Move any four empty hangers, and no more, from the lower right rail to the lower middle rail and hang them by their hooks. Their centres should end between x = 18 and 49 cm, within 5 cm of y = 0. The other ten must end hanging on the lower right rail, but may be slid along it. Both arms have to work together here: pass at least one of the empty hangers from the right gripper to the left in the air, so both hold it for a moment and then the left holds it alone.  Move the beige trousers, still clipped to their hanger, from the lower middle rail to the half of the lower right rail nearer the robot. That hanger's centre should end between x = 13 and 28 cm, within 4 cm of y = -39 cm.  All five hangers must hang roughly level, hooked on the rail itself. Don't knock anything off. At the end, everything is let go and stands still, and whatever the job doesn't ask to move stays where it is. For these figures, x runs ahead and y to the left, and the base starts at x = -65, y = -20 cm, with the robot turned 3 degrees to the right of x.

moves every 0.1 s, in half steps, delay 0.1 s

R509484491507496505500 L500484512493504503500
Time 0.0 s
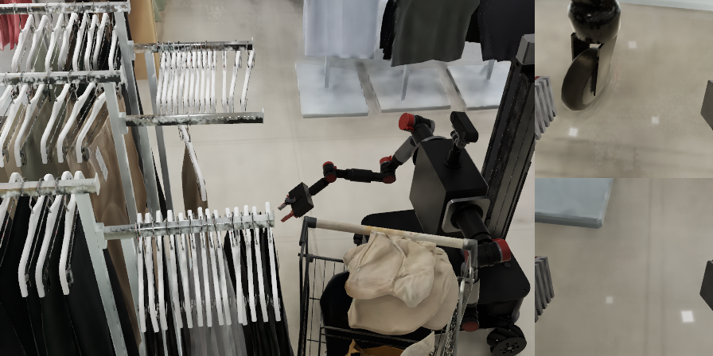C541 R522999805427568490484497599071e646998828 L565999614425566491485496599070e693999627 E500489

R523470481513492508500 L498468524485510506500
R535450471520486515500 L498450538476514510500
R544436462527482520500 L499436548470518513500
R551428457533482523500 L499424559463522515500
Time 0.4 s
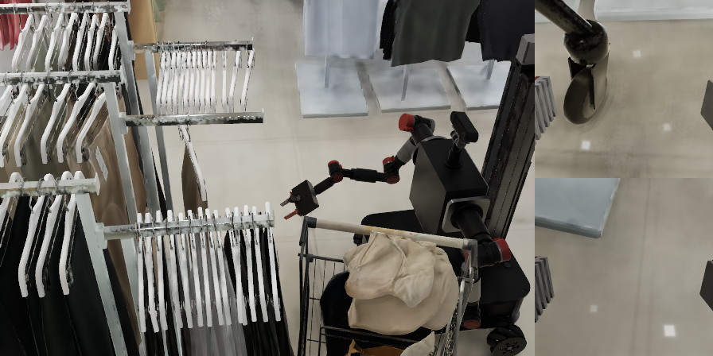C541 R526999802421561493478483596071e651999829 L565999620421560489492508599070e695999630 E500489

R556422454535480524500 L498418562461522516500
R556418452535478524500 L498416564461522518500
R556418454534478526500 L498416564461522518500
R556418454534480526500 L498416564461522518500
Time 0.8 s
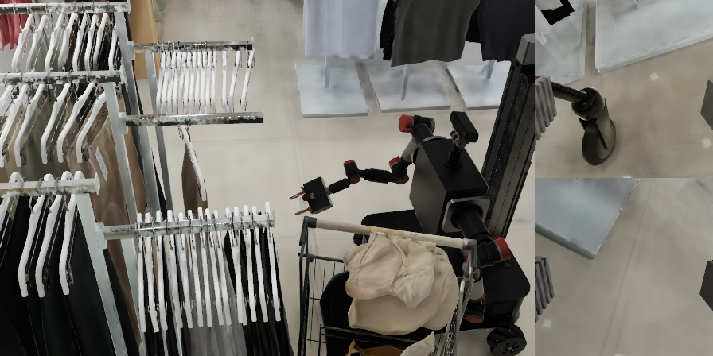C541 R537999792412547494470454584071e661999830 L564999633412546488506536593070e700999635 E500489

R556418454534480526500 L498414564461524518500
R556418454534478526500 L498414564461524516500
R555418456534478526500 L498414562461522516500
R555418456532480525500 L498414562461522518500
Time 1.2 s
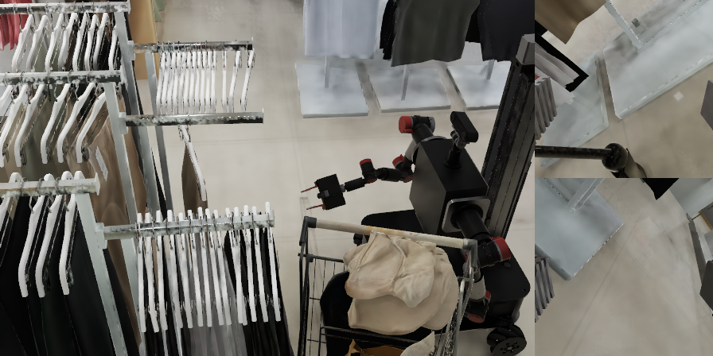C541 R548993782405530490470428562071e667999833 L564999647405531493515562577070e701999636 E500489

R556418454532480525500 L498414564461522518500
R556416454534480526500 L498414564461522518500
R553416456534480526500 L498412564461522518500
R553416456534478526500 L496412562461522518500
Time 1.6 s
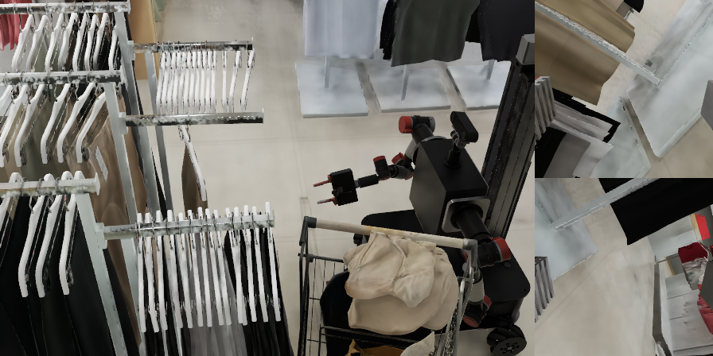C541 R559975773403515481479409536071e668999837 L563986661402517503516583554070e696999631 E500489

R554416454532478525500 L496412562460522520500
R551422457531480523500 L498412564460522520500
R549428461529482521500 L498412564463522518500
R537444469522486516500 L499418559465522517500
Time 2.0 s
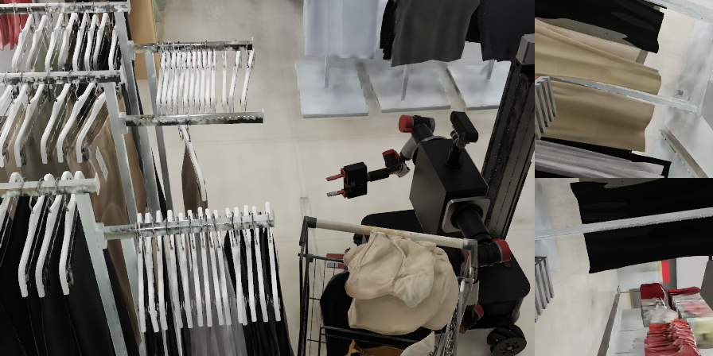C541 R570958764405503469494401509071e662999840 L563968675402506516510596525070e684999625 E500489

R528460478514490512500e486502488 L498426554467520515500e436486494
R516480488507494505500e506502489 L497442542474514512500e458492512
R507496495 L499456532482510509500
L500476514491504505500
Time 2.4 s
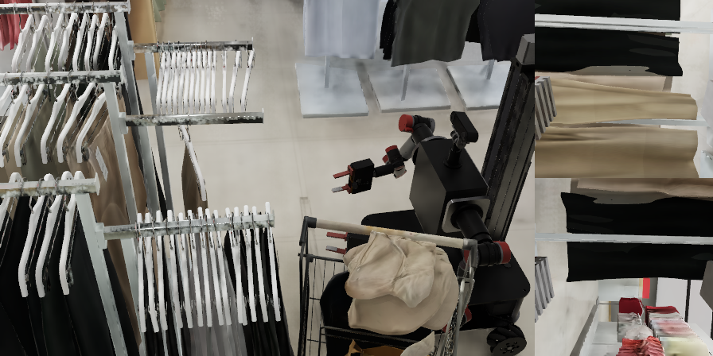C541 R574951761407500463501400498071e658999838 L563954685404501528502600503070e672998623 E500489

L501492504
hold
hold
hold
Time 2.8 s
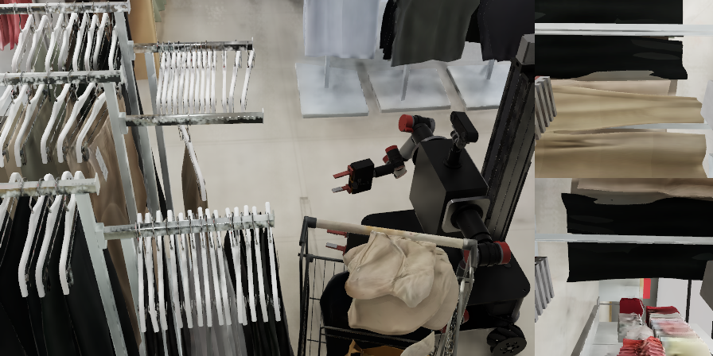C541 R574951761407500463500400498071e658999838 L563953687404501529501600501070e669997622 E500489

hold
R500486500e504486501 L500484500e499484496
R500472500e504472501 L500470500e499470496
R500464500e500464500 L498464500e500464498
R500464500e500466500 L500464500e502466498
R500464500e500466500 L500464498e502466498
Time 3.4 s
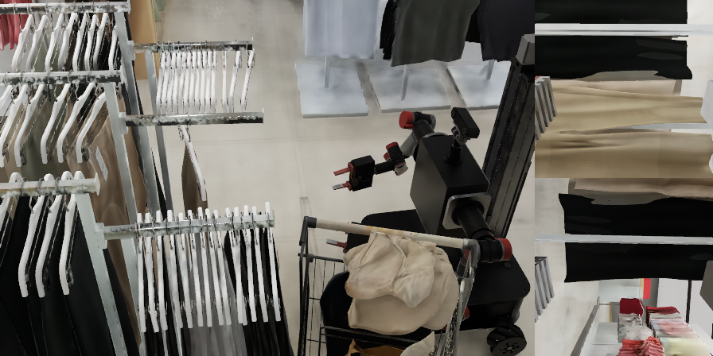C541 R574946761407501463500400499071e659994838 L563947687404501529501600501070e669992622 E500489

R500464500e500466500 L500464500e502466498
R500464500e500466500 L500464500e500466498
R500464500e500466500 L500464500e500466498
R500464500e500464502 L500466500e502466498
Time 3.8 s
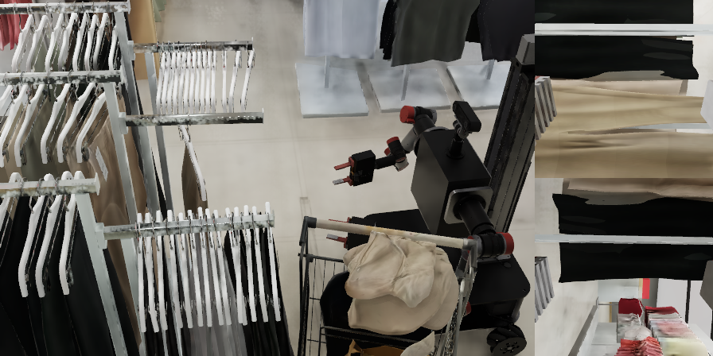C541 R574939760407501463500400499071e659987838 L563940687404501529501600501070e669985622 E500489

R500464500e500464502 L500464500e502466498
R500466500e500466500 L500464500e500466498
R500466500e502466500 L500464500e500466498
R500464500e500464500 L500464500e502466498
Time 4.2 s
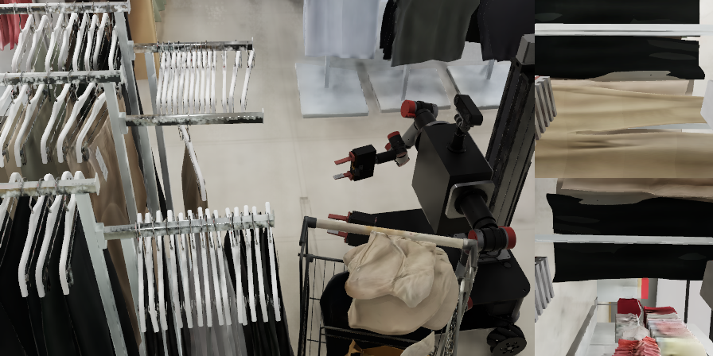C541 R574933760407500463500400499071e659981838 L563934687404501529501600501070e669979622 E500489

R500464500e500464500 L500464500e502464498
R500464500e500464500 L500464500e502466498
R500464500e500466500 L500464500e502466498
R500464500e500466500 L500464500e500466498
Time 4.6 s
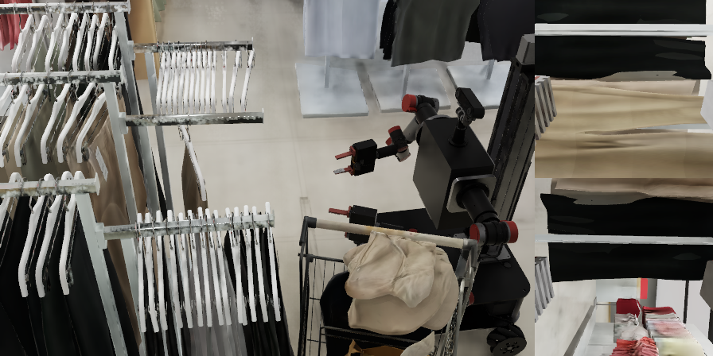C541 R574925760407501463500400499071e659973838 L563926687404501529501600501070e669971622 E500489

R500464500e500466502 L500464500e502466498
R500464500e500464502 L500464498e502466498
R500466500e500464502 L500466500e502466498
R500464500e500466500 L500466500e500466498
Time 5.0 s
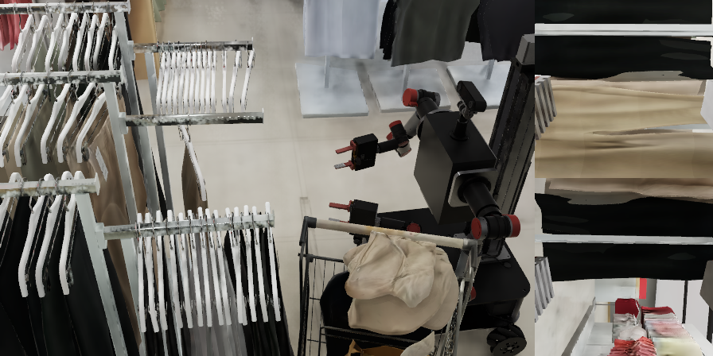C541 R574918760407501463500400499071e659966838 L563919687404501529501600501070e669964622 E500489

R500464500e500466500 L500464500e500466498
R500464500e500464500 L500464500e500466500
R500464500e500464502 L500464500e502466498
R500464500e500464502 L500464500e500464498
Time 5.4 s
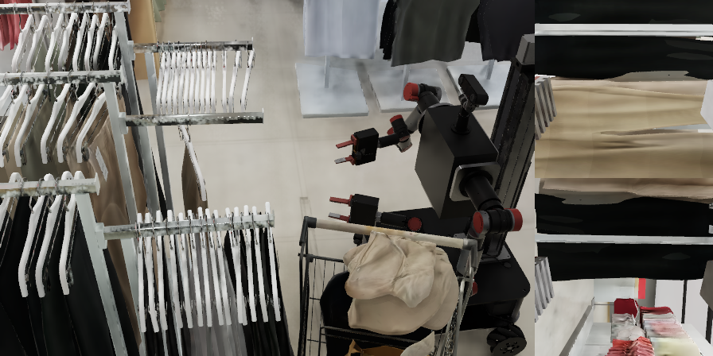C541 R574911760407501463500400499071e659959838 L563912687404501529501600501070e669957622 E500489

R500464500e500466500 L500464500e500466498
R500464500e500466500 L500464500e500466500
R500464500e502466500 L500464500e502466498
R500464500e502464502 L500464500e502466498
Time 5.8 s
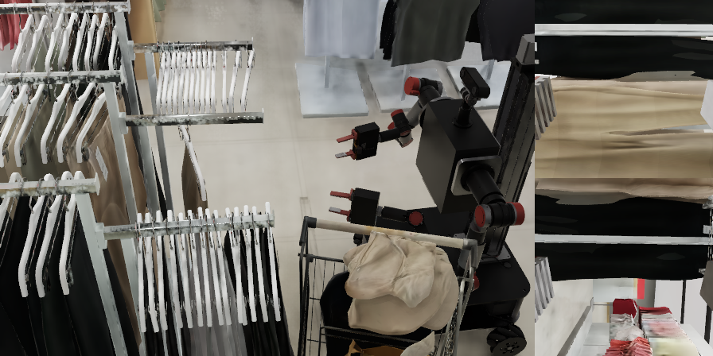C541 R574904760407500463500400499071e659952838 L563905687404501529501600501070e669950622 E500489

R500464500e500464502 L500464500e500466498
R500464500e500466502 L500464500e500466498
R500464500e500466502 L500464500e500466498
R500466500e500466502 L500466500e500466498
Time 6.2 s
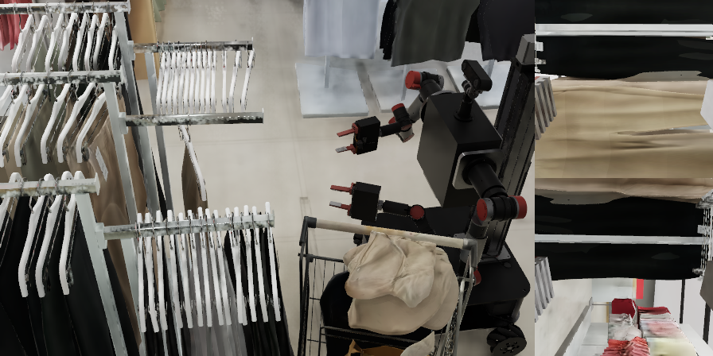C541 R574897760407500463500400499071e659945838 L563898687404501529501600501070e669943622 E500489

R500466500e500466502 L500464498e502466498
R502464500e502466500 L500464500e502466498
R500464500e502466500 L500466500e500466498
R500464500e500464500 L500464500e502466498
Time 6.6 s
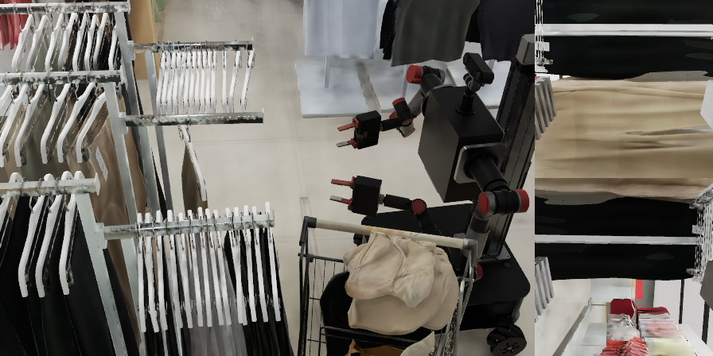C541 R575890760407500463500400499071e659938838 L563891687404500529501600501070e669936622 E500489

R500464502e500464502 L500464500e502466500
R500464502e500464500 L500464500e500466498
R500464500e500466500 L500466500e500466498
R500464500e500464500 L500466500e502464498
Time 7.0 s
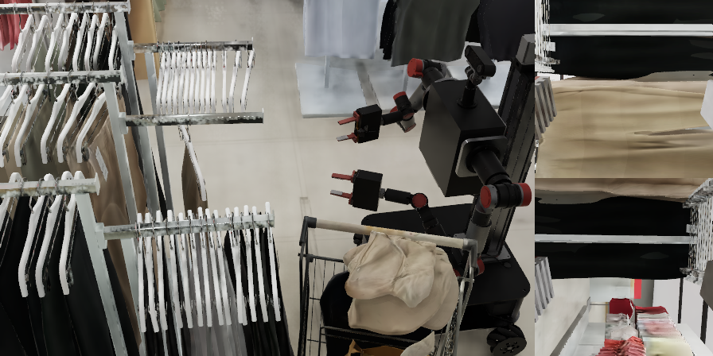C541 R574883760407500463500400499071e659931838 L563884687404501529501600500070e669929622 E500489

R500464500e500464500 L500464500e502464498
R500464500e500464500 L500464500e500464500
R500464500e500466500 L500464500e500466500
R500464500e500466500 L500464500e500466500
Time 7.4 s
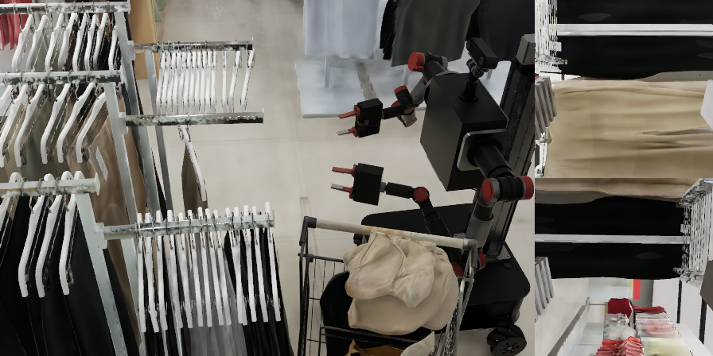C541 R574876760407500463500400499071e659924838 L563877687404501529501600500070e669922622 E500489

R500464500e500464500 L500464500e502466498
R500464500e500464502 L500464500e502464498
R500464500e500464500 L500464500e500464498
R500466500e500466500 L500466500e500466498
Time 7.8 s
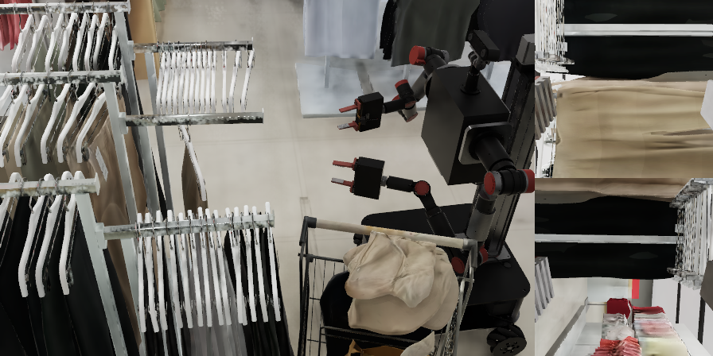C541 R574869760407500463500400499071e659917838 L563870687404501529501600500070e669915622 E500489

R500466500e500466500 L500464500e502466498
R500464500e500464500 L500464500e502466500
R500464500e500464500 L500464500e502464498
R500464500e500464500 L500464500e500464498
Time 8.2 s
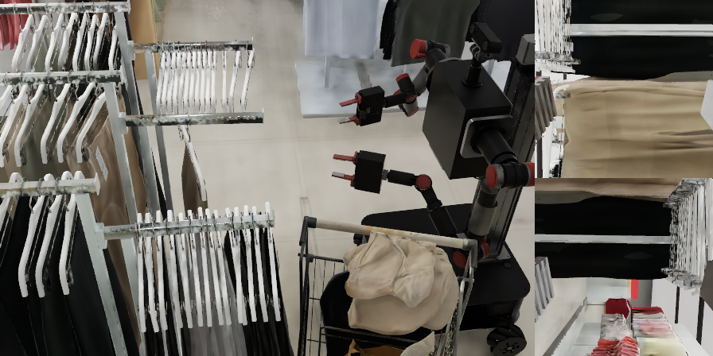C541 R574862760407500463500400499071e659910838 L563863687404501529501600500070e669908622 E500489

R500464500e500466500 L500464500e500464498
R500464500e500466500 L500464500e502466498
R500464500e500466500 L500464500e502466500
R500464500e500464500 L500464500e502466498
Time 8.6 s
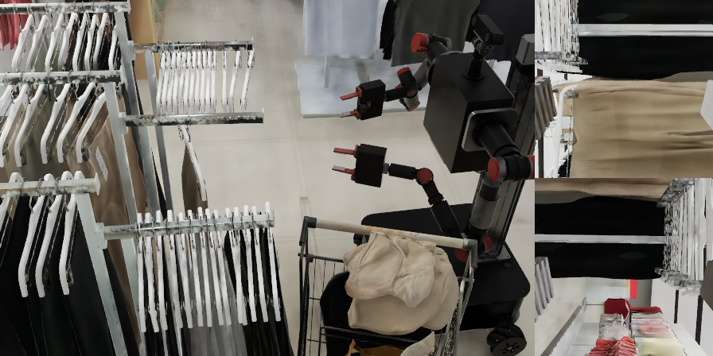C541 R574855760407500463500400499071e659903838 L563856687404501529501600500070e669901622 E500489

R500478500e500476500 L500476500e500476498
R500492500e500490500 L500490500e500490498
Re500498500 Le502498498
Re502498500 Le502498498
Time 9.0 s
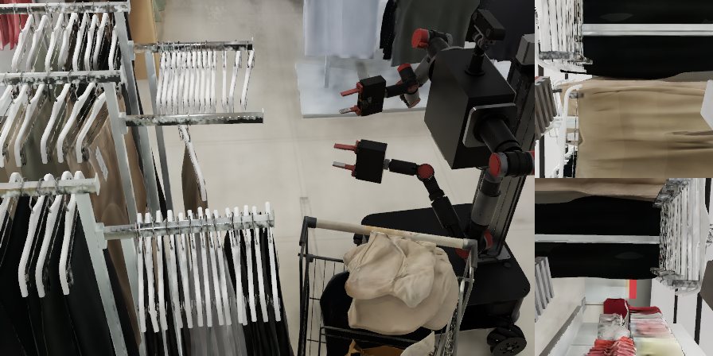C541 R574851760407500463500400499071e659899838 L563853687404501529501600500070e669897622 E500489

Re500498500 Le502498498
Re500498502 Le502498498
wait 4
R500484500e502486498 L500486500e501484496
R500470500e502472498 L500472500e501470496
R500464500e502464500 L500464500e500464498
R500464500e500464500 L500464500e500464498
R500464500e500466500 L500464500e500466498
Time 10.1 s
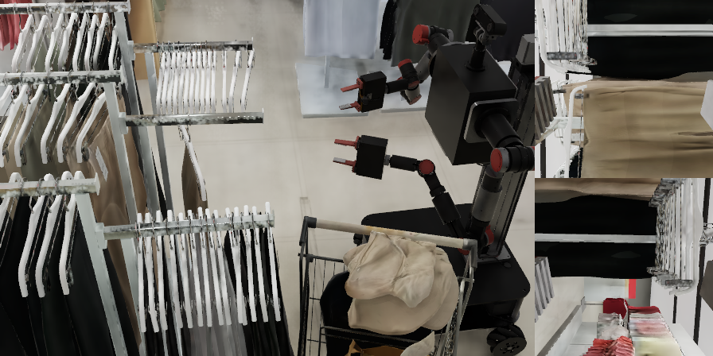C541 R574846761407500463500400499071e659894838 L563847687404501529501600500070e669892622 E500489

R500464500e500466500 L500464500e502466500
R500464500e500464500 L500464500e502466500
R500466500e500464502 L500464500e500464498
R500464500e500466502 L500464500e500466498
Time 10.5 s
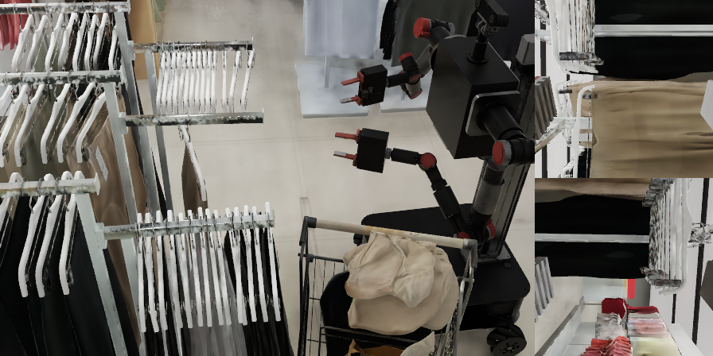C541 R574839761407500463500400499071e659887838 L563840687404501529501600500070e669885622 E500489

R500464500e500466500 L500464498e502466498
R500464500e500464500 L500466500e502466498
R500464500e500464500 L500466500e500466498
R500464500e500464500 L500464500e500466498
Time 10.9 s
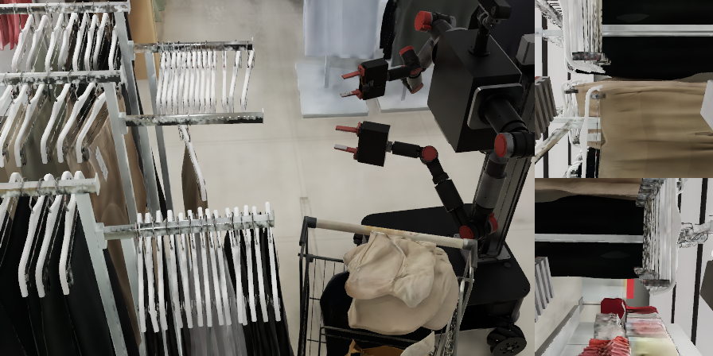C541 R574832760407500463500400499071e659880838 L563833687404501529501600500070e669878622 E500489

R500466500e500464502 L500464500e500466500
R500464500e500464500 L498464500e502466500
R500464500e500464500 L500464500e502466500
R500464500e500464500 L500464500e500464498
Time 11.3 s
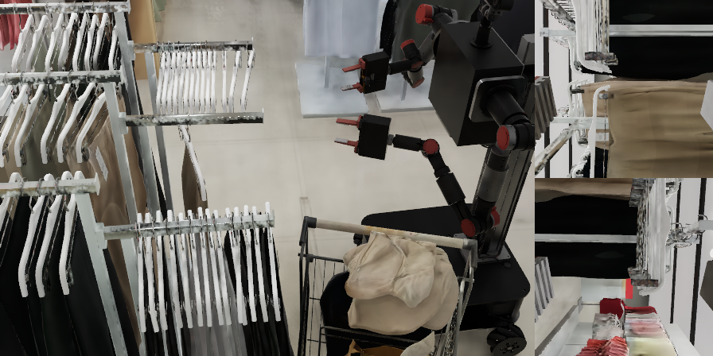C541 R574825760407501463500400499071e659873838 L563826687404501529501600500070e669871622 E500489

R500466500e500466500 L500466500e500464498
R500466500e500466500 L500464500e500466498
R500464500e500464500 L500464500e500466498
R500464500e500464500 L500464500e502464498
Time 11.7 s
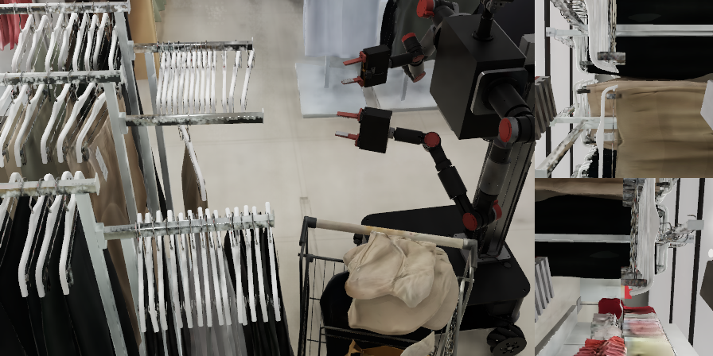C541 R574818760407501463500400499071e659866838 L563819687404501529501600500070e669864622 E500489

R500464500e500464500 L500464500e502466498
R500464500e500466500 L500466500e502466498
R500464500e500464500 L500466500e502466498
R500464500e500464502 L500464500e500466498
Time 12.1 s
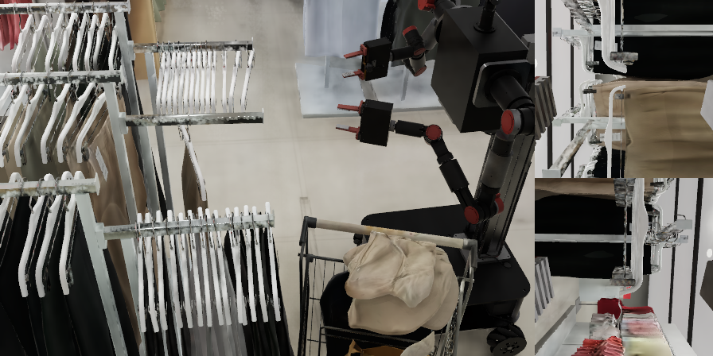C541 R574811760407501463500400499071e659859838 L563812687404501529501600500070e669857622 E500489

R500464500e500464502 L500464500e500464498
R500464500e500466500 L500464500e500466498
R500464500e500466500 L500464500e502466500
R500466500e500466502 L500464500e502466500
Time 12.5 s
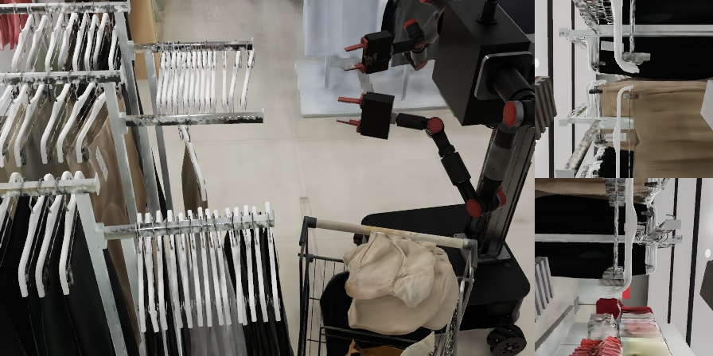C541 R574804760407501463500400499071e659852838 L563805687404501529501600500070e669850622 E500489

R500474500e500474502 L500474500e500474498
R500486500e500488500 L500488500e500488498
R500496500e503494505 Le504494499
Re505492507 Le507496497
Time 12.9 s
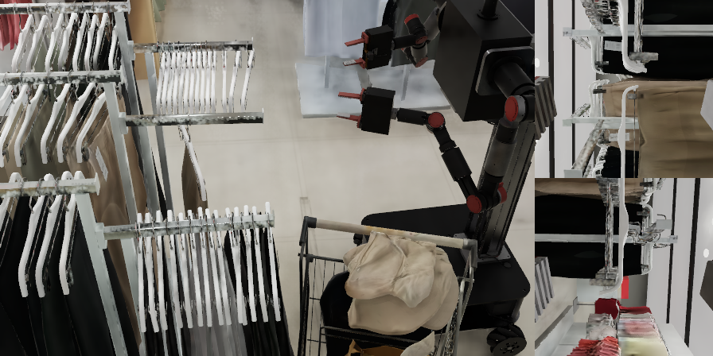C541 R575800760407500463500400499071e658849837 L563801687404501529501600500070e668846622 E500491

Re505492507 Le505496497
Re503492507 Le505496497
Re503492507
Re505492507
Re505492507
Re503492507
E500713
E500713
E500669
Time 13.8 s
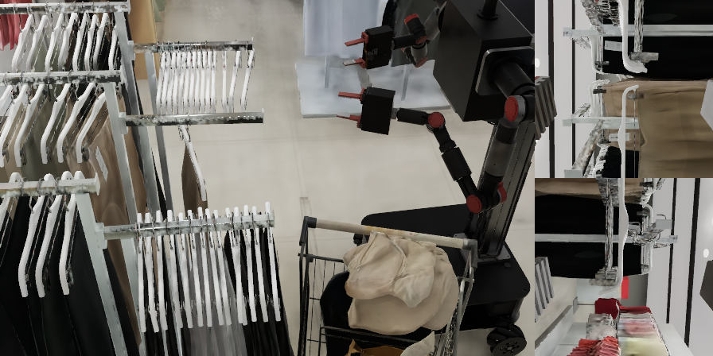C541 R574800760407500463500400499071e658849837 L563801687404501529501600500070e668846622 E500502

E500599
E500529
hold
hold
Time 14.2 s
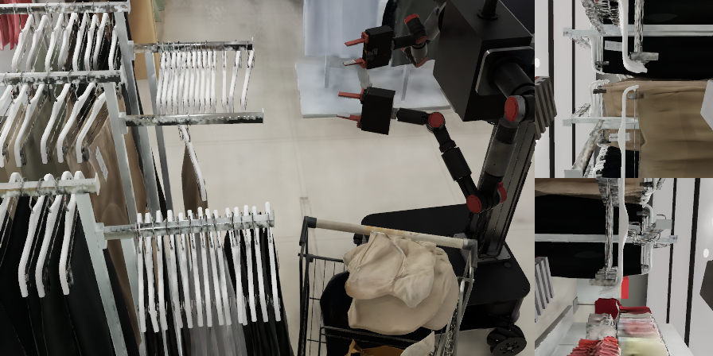C541 R574800760407500463500400499071e658849837 L563801687404501529501600500070e668846622 E500532

B504497502
B508495504
B513493505
B515491507
B516490507
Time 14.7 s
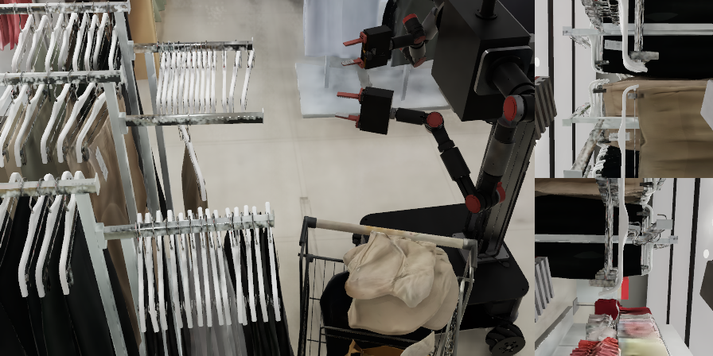C541 R573800760407500463500400499071e657849837 L561801686404501529501600500070e667846622 E500532

B516490507
B516490507
B517491507
B517491508
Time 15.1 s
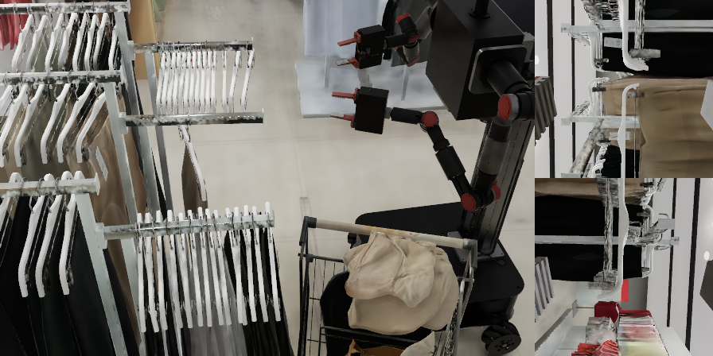C541 R568800760408500461500400499071e650849839 L557801687404501527501600500070e664846624 E500532

B517491508
B516490507
B516490507
B516490507
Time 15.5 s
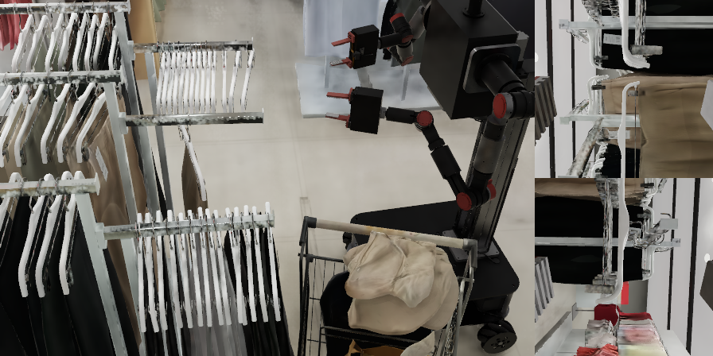C541 R562800760408500460500400499071e644849840 L553801686403501526501600500070e661846625 E500532

B516491507
B516491507
B516491507
B516490507
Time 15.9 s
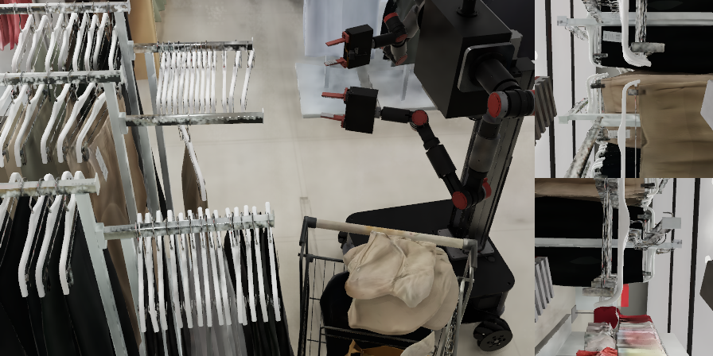C541 R557800760409500459500400499071e638849841 L549801686403501525501600500070e658846626 E500532

B516490507
B516490508
B516490508
B516490507
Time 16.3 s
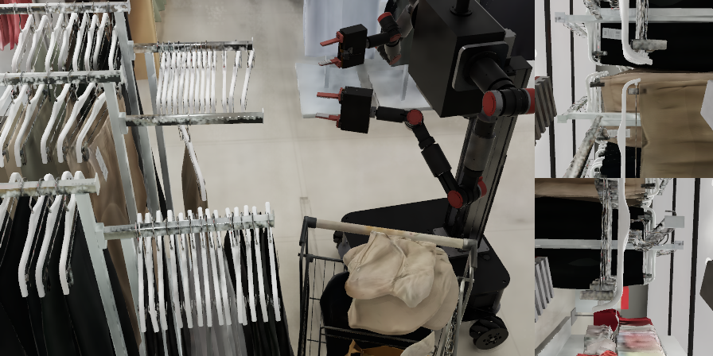C541 R552800760410500457500400499071e632849842 L545801686403501523501600500070e654846628 E500532

B517491507
B517491507
B517491507
B516490507
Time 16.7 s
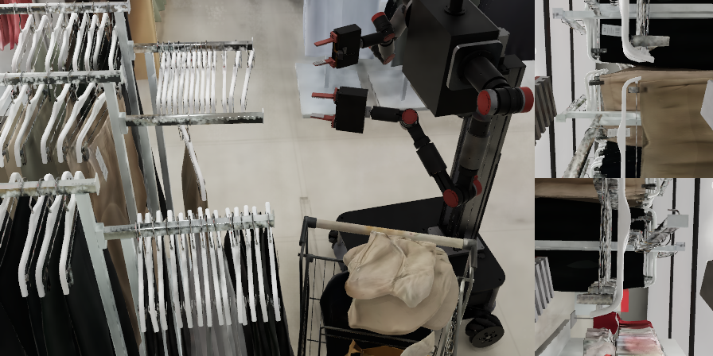C541 R547800760410500456500400499071e625849843 L541801685402501522501600500070e651846629 E500532

B516490508
B516490507
B516490507
B516491507
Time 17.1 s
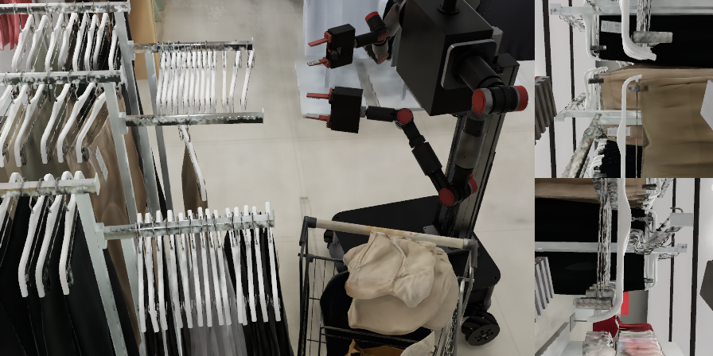C541 R542800760411500455500400499071e619849843 L537801685402501520501600500070e648846630 E500532

B516491507
B516491507
B516490508
B516490508
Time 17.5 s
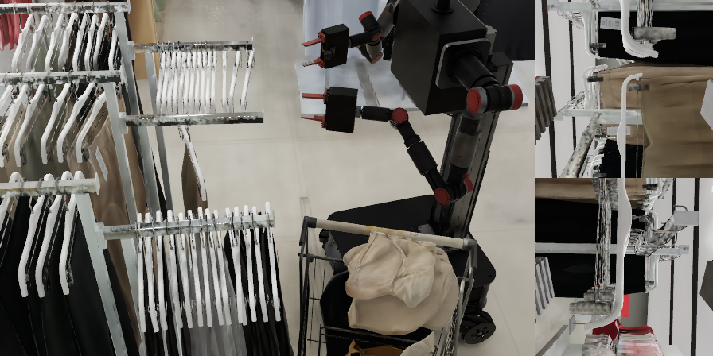C541 R538800759411500454500400499071e613849844 L533801685402501519501600500070e645846631 E500532

B516490507
B516490507
B516490507
B516491507
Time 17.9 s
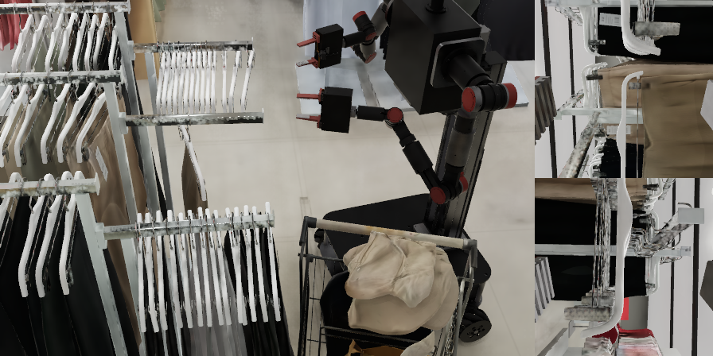C541 R533800759412500452500400499071e607849845 L529801684402501518501600500070e642846632 E500532

B516491507
B516491508
B516490508
B516490507
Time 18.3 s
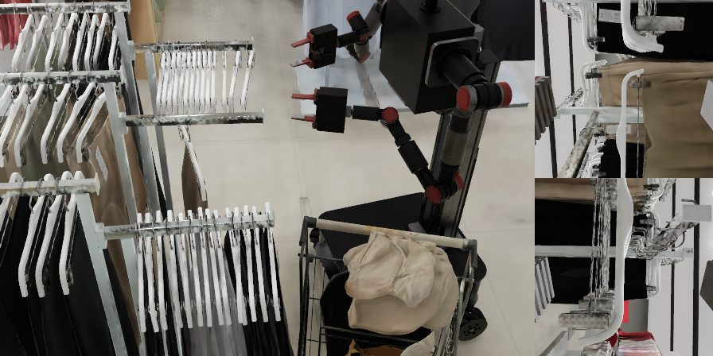C541 R528800758413500451500400499071e601849845 L526801683401501516501600500070e639846633 E500532

B517490507
B517490507
B516490507
B516490507
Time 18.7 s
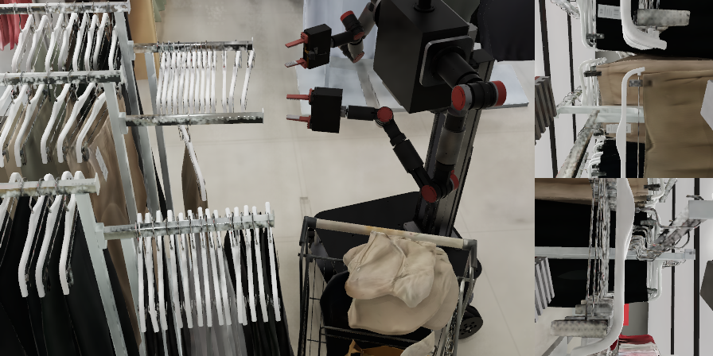C541 R523800758413500450500400499071e595849846 L521801683401501515501600500070e635846634 E500532

B516491508
B516491507
B516491507
B512493505
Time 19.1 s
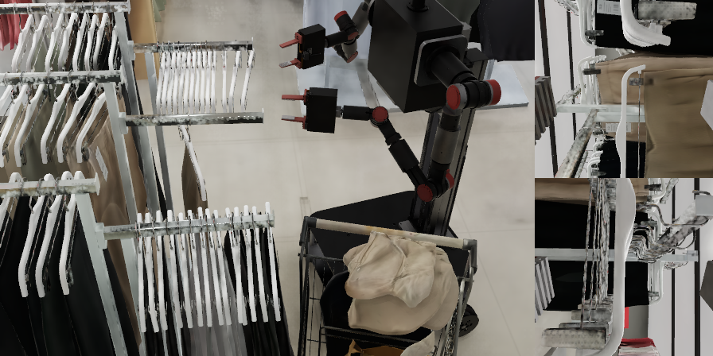C541 R518800757414500449500400499071e589849846 L518801682401501514501600501070e632846635 E500532

B507495503
hold
hold
hold
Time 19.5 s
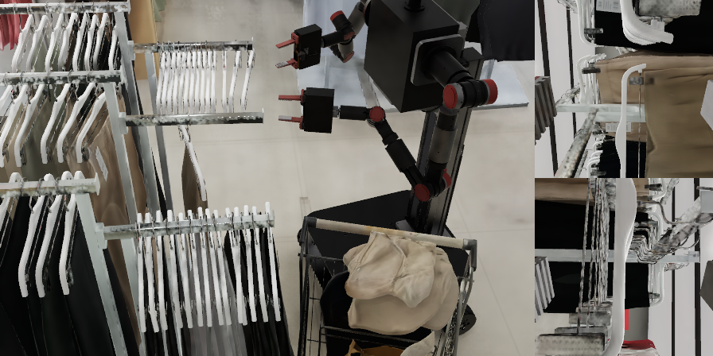C541 R515800757415500448500400499071e585849846 L516801682401501513501600501070e631846635 E500532

hold
L496498473
L492496447
L489496414499496502500e520488447
Re518502497 L487496392499494502500e526482435
Re520502496 L487496380498494499500
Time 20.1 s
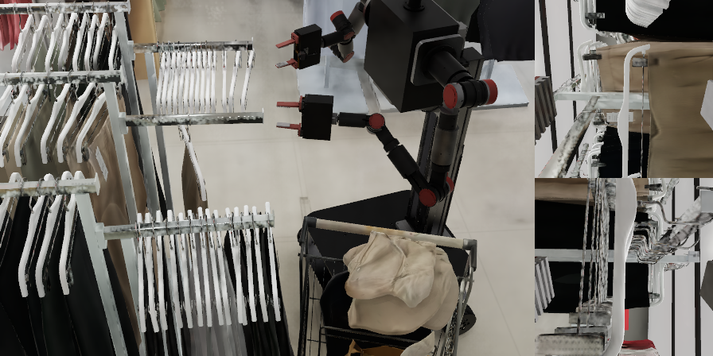C541 R515800757414500448500400499071e585849846 L514801668401500511500600501070e633844626 E500532

L485494373498494499500
L482492370
L482494370500496500500
L465494377500494500500
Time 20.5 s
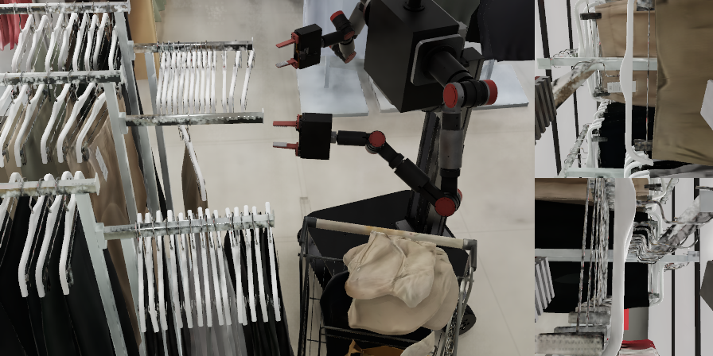C541 R515799757415500448500400499071e587849846 L511799641400500508500600501070e639835607 E500532

Re522502497 L448496384498492499500
R489500496500500500488e513500494 L424494413497496501483
R477502492498500499488 L403496442499498502483
R473500491499500502481 L391494472502500501478
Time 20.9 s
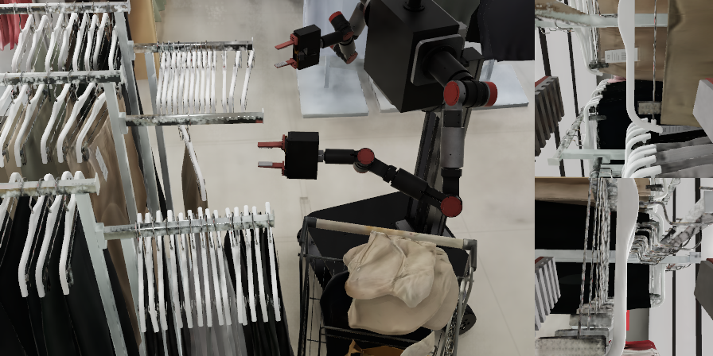C541 R514800756415501448500400499065e589849845 L500799621400500504500600499063e637827597 E500532

R473500491499498502485 L386496493500500500484
R473500491500498500480 L407494500499500502485
R473500491500498500486 L430494502501502503490
R485498493500500500493e501500492 L464496501500500500495
